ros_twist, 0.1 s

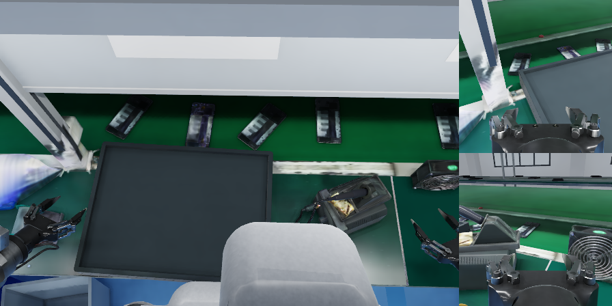R 289 -442 127, 88 37 -29, 38 -92 -3, 77. L 298 448 139, 75 -32 -58, -39 -92 1, 78. Camera -10 25 1110, 43 3 -90, 3 -100 -2

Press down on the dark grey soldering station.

right_twist: {linear: {x: 0.000, y: 0.010, z: 0.019}, angular: {x: -0.09, y: 0.07, z: 0.12}}
right_gripper: {position: 0.035}
left_twist: {linear: {x: 0.034, y: -0.110, z: 0.026}, angular: {x: 0.08, y: -0.03, z: -0.48}}
left_gripper: {position: 0.045}
